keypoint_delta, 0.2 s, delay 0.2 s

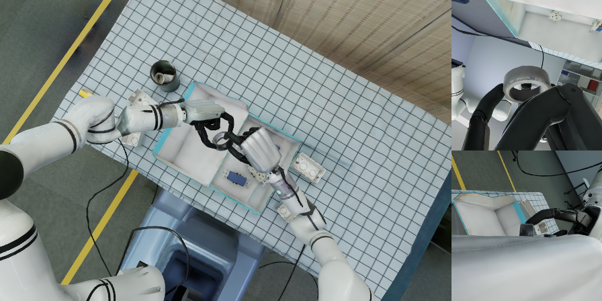R 7 676 63, -88 47 8, -31 -69 66, 30, tips -18 94 115, -36 119 139, -31 78 85, -43 79 67, -60 77 59. L -12 687 76, 57 35 -74, 65 34 67, 53, tips 12 87 127, 30 130 147, 30 81 88, 41 81 70, 55 84 57. Camera 905, 0 100 6, 100 0 0

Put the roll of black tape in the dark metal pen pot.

R520480489506510494500502502t500500500 L484513515471486474536522539
